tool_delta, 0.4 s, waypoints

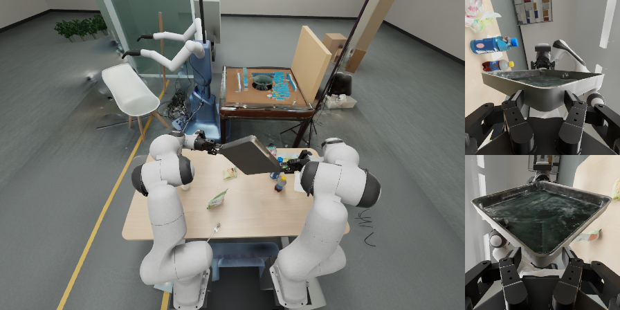R 290 794 563, -100 5 -7, 4 99 11, 60. L -50 794 689, 96 -1 -28, -5 -99 -11, 60. Camera 1106, 2 78 63, 100 -3 0

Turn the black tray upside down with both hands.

R497498510509525524500 L497504510503513475500
